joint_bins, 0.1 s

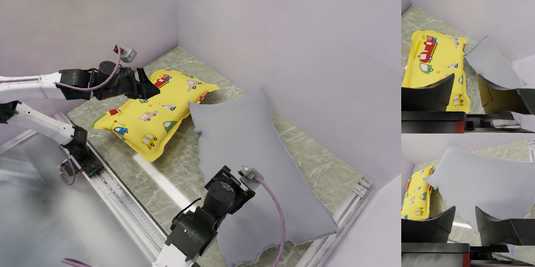R joints 7 39 43 -29 -6 15, 255 -242 242, 87 23 -43, 11 -95 -28, 53. L joints -35 56 54 -24 -34 -42, 300 184 280, 93 2 -37, 19 -88 43, 62. Camera -17 -402 951, 39 41 -83, 72 -69 0

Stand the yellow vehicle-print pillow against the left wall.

110 135 135 118 115 111 118 124 139 136 118 124 119 156
